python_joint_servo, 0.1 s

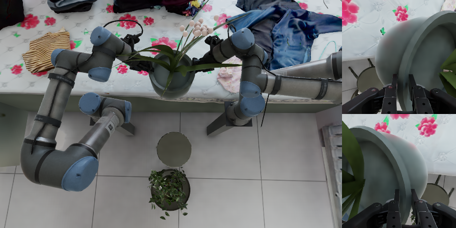R joints -10 -49 -139 -51 95 81, 161 -110 270, 0 52 -85, 0 -85 -52, 20. L joints -101 -46 -134 -84 58 -14, 163 109 271, -1 -54 -84, 0 -84 54, 20. Camera -276 8 1126, 24 -1 -97, 0 -100 1
right.servo_j([-0.169, -0.856, -2.419, -0.891, 1.659, 1.416])
right.gripper.move(0.020)
left.servo_j([-1.764, -0.800, -2.335, -1.467, 1.018, -0.240])
left.gripper.move(0.020)

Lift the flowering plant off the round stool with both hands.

right.servo_j([-0.249, -0.904, -2.397, -0.851, 1.704, 1.347])
right.gripper.move(0.000)
left.servo_j([-1.746, -0.846, -2.315, -1.439, 1.008, -0.219])
left.gripper.move(0.000)
